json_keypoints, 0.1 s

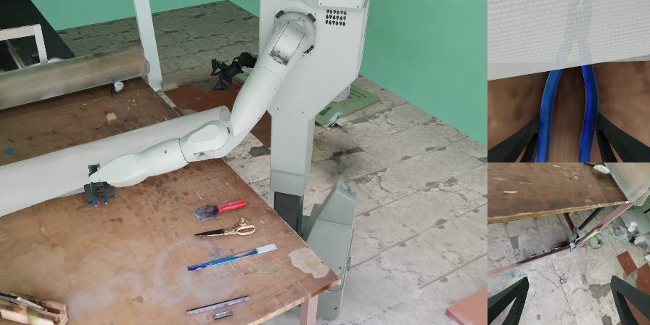R 447 -244 137, 80 1 -60, 31 -86 40, 89. L 624 581 15, 37 -49 -79, -79 -62 1, 56. Base. Camera -370 2000 1297, 23 -79 -56, -96 -28 0
{"right": {"points": [351.4, -244.7, 209.2, 430.3, -196.5, 115.1, 464.3, -290.6, 158.7]}, "left": {"points": [578.9, 640.0, 108.9, 593.7, 557.3, 15.1, 653.6, 604.4, 14.0]}, "base": [0.0, 0.0, 0.000]}

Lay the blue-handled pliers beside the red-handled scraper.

{"right": {"points": [351.4, -244.7, 209.4, 430.2, -196.5, 115.3, 464.2, -290.7, 158.8]}, "left": {"points": [564.3, 644.1, 109.3, 597.2, 575.5, 14.8, 624.5, 598.6, 14.3]}}
